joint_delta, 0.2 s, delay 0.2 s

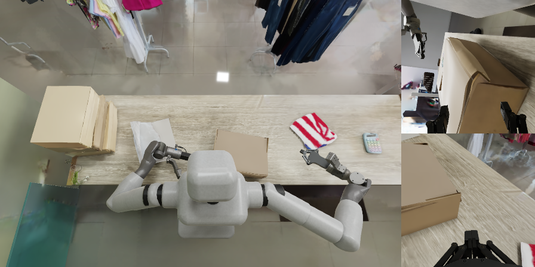R joints -89 60 63 -79 71 -37 80, 234 -492 193, 62 72 -32, 78 -58 22, 0. L joints 9 49 20 -116 19 -61 -40, 196 24 117, -19 -95 -23, -27 28 -92, 71. Camera -38 41 1222, 34 0 -94, 0 -100 0

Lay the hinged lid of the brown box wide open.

R500500500500500500500501 L502476512542515433523501
